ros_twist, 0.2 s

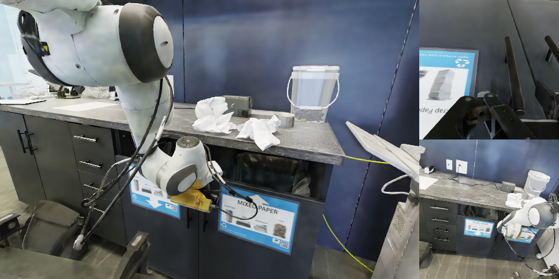R 696 -64 -296, 36 -6 -93, 16 99 0, 50. Camera 14 -229 226, 93 20 -32, 22 -98 2

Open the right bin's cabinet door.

twist: {linear: {x: 0.000, y: 0.001, z: 0.002}, angular: {x: 0.00, y: 0.00, z: 0.00}}
gripper: {position: 0.050}
